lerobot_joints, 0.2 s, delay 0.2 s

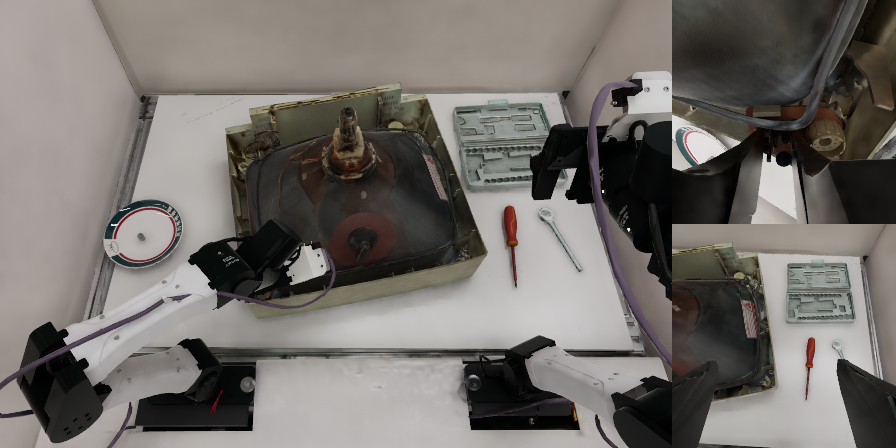R joints 24 58 109 -70 19 7, 204 -268 462, 93 4 -36, 5 -100 2, 91. L joints -47 60 44 -50 -15 30, 188 191 121, 45 -12 -88, -86 -31 -40, 24. Camera -172 37 964, 48 1 -87, 0 -100 -1
{"right_j1.pos": 23.6, "right_j2.pos": 58.4, "right_j3.pos": 108.8, "right_j4.pos": -70.5, "right_j5.pos": 19.4, "right_j6.pos": 7.0, "right_grip.pos": 99, "left_j1.pos": -47.0, "left_j2.pos": 59.6, "left_j3.pos": 44.3, "left_j4.pos": -49.7, "left_j5.pos": -15.0, "left_j6.pos": 30.2, "left_grip.pos": 26}

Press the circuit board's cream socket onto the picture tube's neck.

{"right_j1.pos": 23.6, "right_j2.pos": 58.4, "right_j3.pos": 108.8, "right_j4.pos": -70.5, "right_j5.pos": 19.4, "right_j6.pos": 7.0, "right_grip.pos": 99, "left_j1.pos": -46.4, "left_j2.pos": 60.1, "left_j3.pos": 48.9, "left_j4.pos": -55.5, "left_j5.pos": -14.6, "left_j6.pos": 28.5, "left_grip.pos": 0}
